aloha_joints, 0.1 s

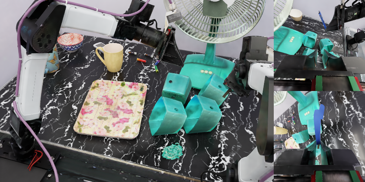R joints 9 66 43 -14 2 32, 333 -243 154, 79 8 -60, -22 -89 -40, 15. L joints -33 109 83 -1 48 7, 359 -73 202, 10 -95 -31, -96 -17 22, 26. Camera -475 -183 714, 76 23 -61, 30 -95 0
[-0.584, 1.908, 1.448, -0.016, 0.831, 0.122, 0.30, 0.150, 1.155, 0.743, -0.244, 0.035, 0.561, 0.17]

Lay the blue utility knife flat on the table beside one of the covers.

[-0.584, 1.908, 1.447, -0.016, 0.831, 0.122, 0.29, 0.101, 1.142, 0.769, -0.528, -0.088, 0.669, 0.00]
